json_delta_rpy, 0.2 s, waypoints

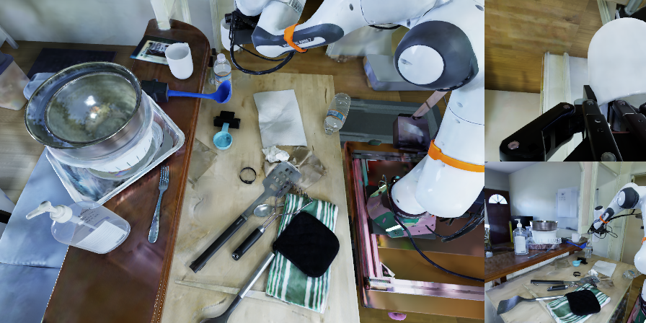R 558 -541 248, 17 -58 -79, 97 24 3, 13. Camera 475 308 862, 4 -45 -89, -100 -9 0

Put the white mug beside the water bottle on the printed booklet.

{"arm": {"position": {"x": 48.6, "y": -14.2, "z": 20.6}, "rotation": {"roll": -0.4, "pitch": 0.4, "yaw": 4.0}, "grip": 0.00}}
